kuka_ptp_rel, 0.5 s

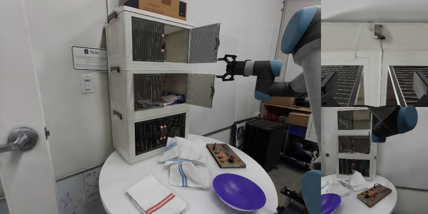R joints -231 -53 83 -210 -26 90, 720 -315 550, 97 23 0, 0 -1 -100, 85. Camera 130 501 538, 80 -55 -23, -57 -82 1

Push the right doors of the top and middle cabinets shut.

PTP_REL {A1 2.32, A2 -2.01, A3 3.53, A4 -1.45, A5 -2.85, A6 -0.04}
GRIP(84.6)
